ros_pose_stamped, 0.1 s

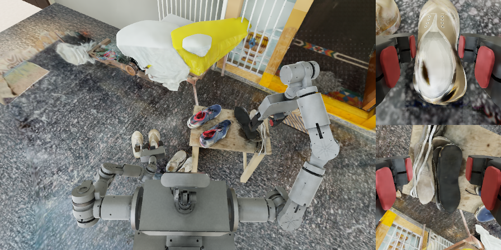R 442 -418 655, 11 2 -99, -23 97 0, 106. L 617 271 37, 72 12 -69, 16 -99 0, 91. Camera -144 1 1586, 53 -1 -85, 1 -100 2
right_pose: {position: {x: 0.4417, y: -0.4181, z: 0.6551}, orientation: {x: -0.117, y: 0.992, z: 0.006, w: 0.056}}
right_gripper: {position: 0.1058}
left_pose: {position: {x: 0.6172, y: 0.2707, z: 0.0371}, orientation: {x: -0.916, y: -0.075, z: -0.393, w: 0.034}}
left_gripper: {position: 0.0912}

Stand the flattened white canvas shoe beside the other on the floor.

right_pose: {position: {x: 0.4411, y: -0.4195, z: 0.6532}, orientation: {x: -0.116, y: 0.991, z: 0.006, w: 0.060}}
right_gripper: {position: 0.1056}
left_pose: {position: {x: 0.6172, y: 0.2703, z: 0.0369}, orientation: {x: -0.916, y: -0.076, z: -0.393, w: 0.034}}
left_gripper: {position: 0.1060}
